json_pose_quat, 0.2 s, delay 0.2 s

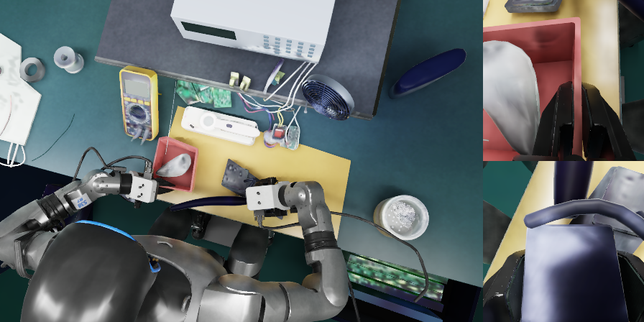R 154 -124 44, -23 59 -78, 94 34 -2, 56. L 129 95 57, 12 -74 -66, -99 -5 -12, 5. Camera 183 -153 876, 6 11 -99, 24 -97 -9
{"right": {"position": [0.154, -0.124, 0.044], "rotation": [0.279, -0.545, -0.768, -0.186], "gripper": 0.056}, "left": {"position": [0.129, 0.095, 0.057], "rotation": [0.240, 0.644, -0.645, 0.333], "gripper": 0.005}}

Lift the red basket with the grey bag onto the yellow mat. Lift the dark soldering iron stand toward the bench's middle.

{"right": {"position": [0.154, -0.123, 0.031], "rotation": [0.278, -0.544, -0.770, -0.184], "gripper": 0.022}, "left": {"position": [0.130, 0.096, 0.049], "rotation": [0.240, 0.644, -0.646, 0.331], "gripper": 0.000}}
